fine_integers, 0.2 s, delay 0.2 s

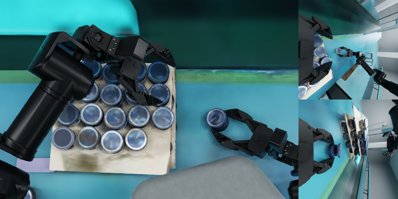R 317 -153 17, 47 80 -38, 86 -51 0, 57. L 382 0 219, -28 -76 -59, -94 34 0, 92. Camera 149 56 1178, 20 0 -98, -1 -100 0
31732,-15303,1681,-19358,-11071,-13028,5749,38231,-42,21885,13082,-18747,6668,9240

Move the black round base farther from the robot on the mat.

31690,-15369,1444,-19354,-11079,-13035,9240,38230,-44,21885,13093,-18754,6668,9240
